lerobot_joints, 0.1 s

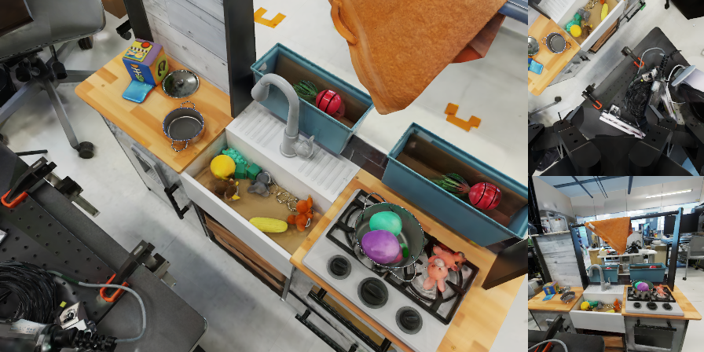R joints -205 -117 117 -89 -91 18, 321 -5 491, -1 -1 -100, -68 -73 2, 85. Camera 358 -390 772, 35 29 -89, 64 -77 0
{"j1.pos": -204.8, "j2.pos": -117.4, "j3.pos": 116.9, "j4.pos": -88.9, "j5.pos": -91.0, "j6.pos": 18.1, "grip.pos": 100}

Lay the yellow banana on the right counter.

{"j1.pos": -204.7, "j2.pos": -115.3, "j3.pos": 116.5, "j4.pos": -90.7, "j5.pos": -91.0, "j6.pos": 16.9, "grip.pos": 100}
